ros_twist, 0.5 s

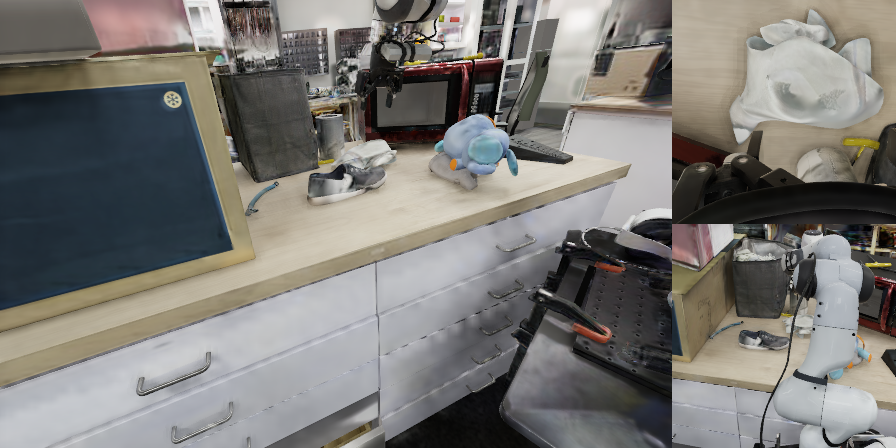R 747 -142 182, 24 -4 -97, 29 96 3, 88. Camera 192 565 283, 65 -58 -48, -70 -71 -9

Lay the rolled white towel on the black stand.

twist: {linear: {x: 0.022, y: -0.007, z: -0.079}, angular: {x: 0.02, y: 0.00, z: -0.06}}
gripper: {position: 0.087}
